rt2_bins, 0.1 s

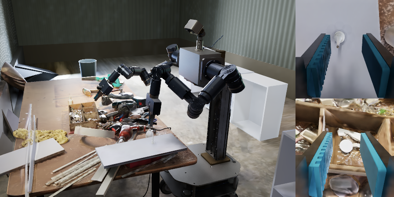R 702 -280 173, 66 -9 -75, 2 -99 13, 23. L 492 343 209, 12 -2 -99, -10 -99 0, 27. Camera 994 1677 881, -32 -88 -34, -94 34 0

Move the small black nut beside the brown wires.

0 120 137 139 127 127 128 190 128 128 128 128 128 128 185
